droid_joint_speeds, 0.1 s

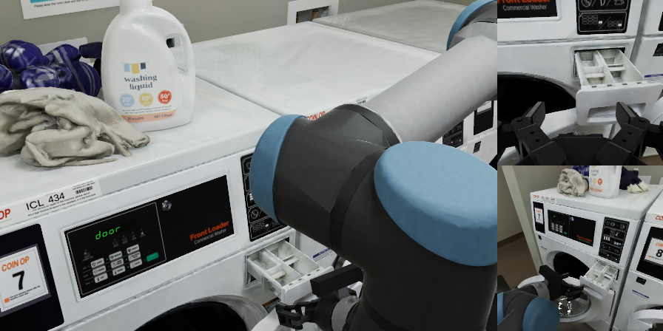R joints -257 -10 122 -46 28 -243, 395 -145 84, 91 1 -43, 1 -100 0, 85. Camera -271 348 797, 77 -44 -46, -50 -87 0

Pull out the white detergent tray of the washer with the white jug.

[0.01, 0.00, -0.01, -0.01, 0.00, 0.01, 0.00]
